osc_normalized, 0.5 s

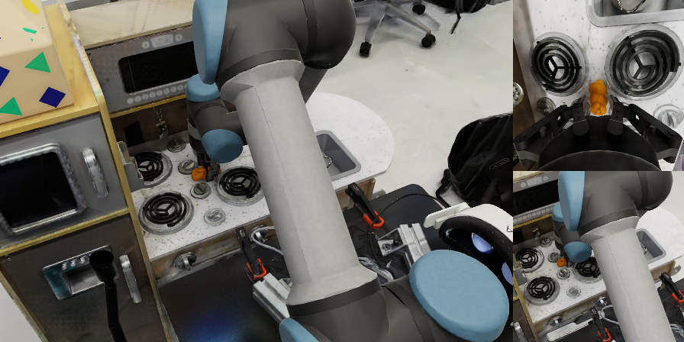R 689 99 25, 15 1 -99, -99 -3 -15, 48. Camera -175 344 923, 64 -29 -71, -41 -91 0

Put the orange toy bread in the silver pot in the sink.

[0.002, 0.004, 0.002, 0.000, 0.000, 0.000, 0.82]
